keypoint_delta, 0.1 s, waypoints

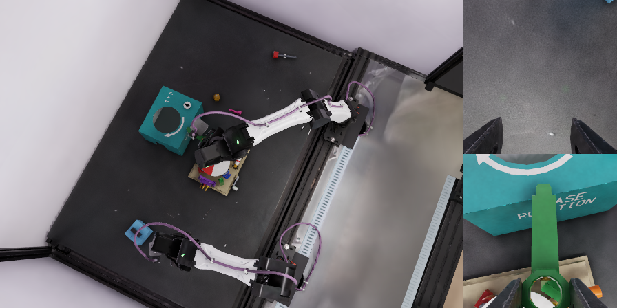R -82 1217 320, -47 80 38, 60 -2 80, 28. L -170 1283 -35, -27 96 -2, -8 0 100, 42. Camera 1369, 0 98 22, 100 0 0

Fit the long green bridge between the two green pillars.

R508480472493489505455492464 L501500500499501505499501496
